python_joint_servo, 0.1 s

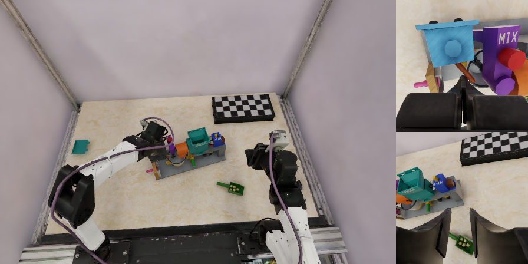R joints -3 37 32 -11 -13 14, 283 -272 227, 94 19 -30, 9 -95 -30, 34. L joints -33 101 74 -32 -9 -44, 352 76 105, 48 -15 -86, 15 -96 25, 0. Camera -131 -43 983, 56 -3 -83, -6 -100 0
right.servo_j([-0.051, 0.652, 0.555, -0.194, -0.232, 0.242])
right.gripper.move(0.034)
left.servo_j([-0.583, 1.767, 1.291, -0.565, -0.151, -0.763])
left.gripper.move(0.000)

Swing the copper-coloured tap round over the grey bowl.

left.servo_j([-0.598, 1.805, 1.343, -0.576, -0.174, -0.799])
